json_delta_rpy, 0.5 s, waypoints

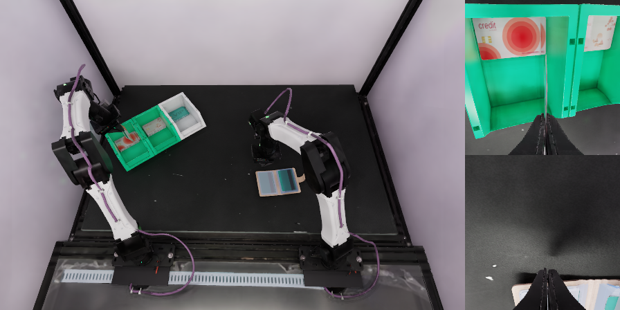R 342 -100 31, -3 5 -100, 10 -99 -5, 0. L 418 431 144, 19 -25 -95, 55 -77 31, 0. Camera -171 -12 956, 51 3 -86, 2 -100 -2

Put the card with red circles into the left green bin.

{"right": {"position": {"x": 0.8, "y": 0.5, "z": 3.8}, "rotation": {"roll": 0.3, "pitch": -0.5, "yaw": 0.0}}, "left": {"position": {"x": -3.2, "y": 0.5, "z": -1.3}, "rotation": {"roll": -0.6, "pitch": 1.0, "yaw": 0.3}}}
